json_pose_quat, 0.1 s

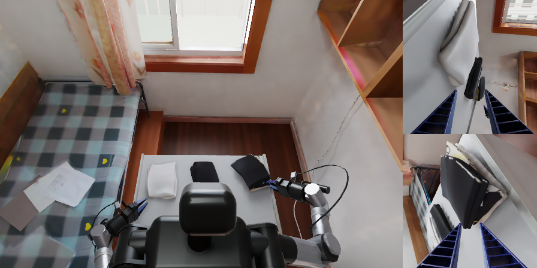R 381 -402 108, 57 48 -67, -42 -53 -74, 30. L 297 293 84, 77 -56 -31, 30 -11 95, 46. Camera -118 -3 1355, 56 -1 -83, -1 -100 1
{"right": {"position": [0.381, -0.402, 0.108], "rotation": [0.356, -0.854, 0.326, -0.195], "gripper": 0.030}, "left": {"position": [0.297, 0.293, 0.084], "rotation": [0.535, 0.704, 0.399, 0.243], "gripper": 0.046}}

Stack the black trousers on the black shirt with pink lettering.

{"right": {"position": [0.397, -0.388, 0.088], "rotation": [0.355, -0.854, 0.327, -0.195]}, "left": {"position": [0.297, 0.294, 0.084], "gripper": 0.045}}
